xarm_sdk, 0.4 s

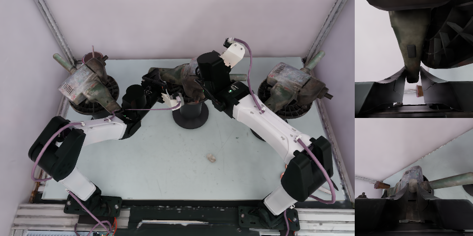R 409 -81 313, 95 -4 -32, -19 -87 -46, 24. L 431 99 238, 89 -46 -6, -13 -12 -98, 39. Camera -192 -49 967, 52 8 -85, 8 -100 -4
right.set_servo_cartesian([408.7, -80.6, 312.9, -125.2, -55.8, -62.0])
right.set_gripper_position(240)
left.set_servo_cartesian([431.0, 99.0, 238.0, -93.5, -9.6, -116.9])
left.set_gripper_position(391)

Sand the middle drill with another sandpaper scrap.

right.set_servo_cartesian([425.8, -79.0, 300.9, -129.5, -54.6, -58.4])
right.set_gripper_position(0)
left.set_servo_cartesian([430.9, 98.8, 237.9, -93.5, -9.6, -117.0])
left.set_gripper_position(0)
